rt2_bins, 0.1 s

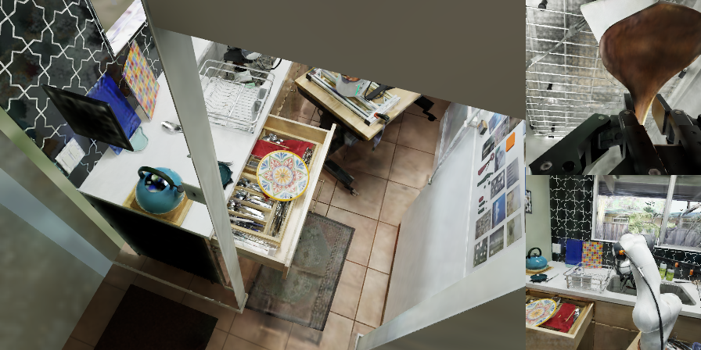R 366 -539 209, -34 -30 -89, 61 -79 3, 24. Camera 1392 833 1693, -34 -39 -86, -75 66 -1

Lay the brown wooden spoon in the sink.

0 126 123 120 127 129 126 254
